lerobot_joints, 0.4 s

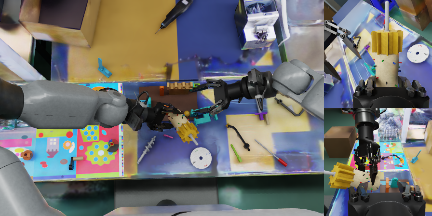R joints 21 22 -80 100 53 1 -48, 398 -91 246, -3 81 -59, 100 3 -1, 70. L joints 138 59 -64 -111 -28 -6 0, 351 -37 188, 3 -72 -69, -73 46 -51, 50. Camera 136 23 1135, 26 -1 -96, -3 -100 0
{"right_j1.pos": 21.5, "right_j2.pos": 22.4, "right_j3.pos": -80.0, "right_j4.pos": 100.2, "right_j5.pos": 53.2, "right_j6.pos": 1.3, "right_j7.pos": -48.4, "right_grip.pos": 78, "left_j1.pos": 138.0, "left_j2.pos": 59.1, "left_j3.pos": -64.0, "left_j4.pos": -110.8, "left_j5.pos": -28.0, "left_j6.pos": -6.0, "left_j7.pos": -0.2, "left_grip.pos": 56}

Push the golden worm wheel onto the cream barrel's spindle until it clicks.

{"right_j1.pos": 22.8, "right_j2.pos": 27.6, "right_j3.pos": -78.9, "right_j4.pos": 94.2, "right_j5.pos": 45.7, "right_j6.pos": 9.8, "right_j7.pos": -50.6, "right_grip.pos": 79, "left_j1.pos": 142.1, "left_j2.pos": 60.6, "left_j3.pos": -63.5, "left_j4.pos": -107.8, "left_j5.pos": -26.5, "left_j6.pos": -6.3, "left_j7.pos": -2.1, "left_grip.pos": 10}
